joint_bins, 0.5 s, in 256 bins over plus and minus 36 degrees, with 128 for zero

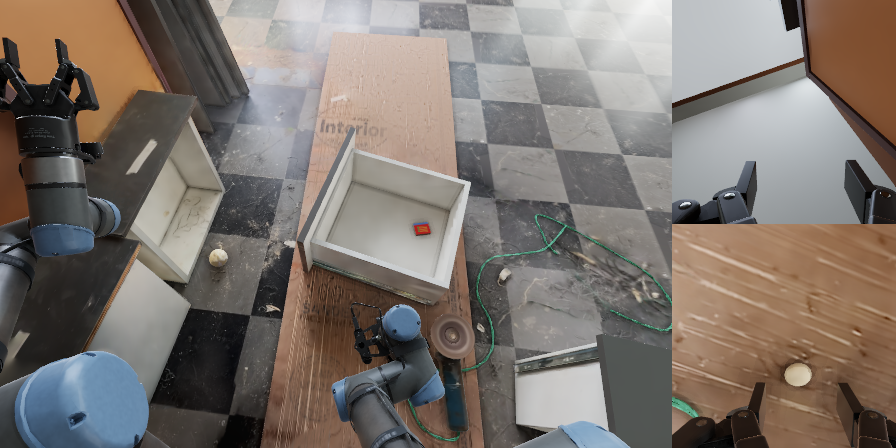R joints -65 -113 -133 -25 90 -89, 444 -194 63, 0 0 -100, 92 38 0, 50. L joints -58 -113 -87 55 74 -181, 695 437 779, 82 18 55, -31 94 16, 61. Camera 256 -72 1091, 49 5 -87, 11 -99 0

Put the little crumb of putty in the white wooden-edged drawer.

128 127 128 129 128 221 146 128 128 128 128 128 128 175
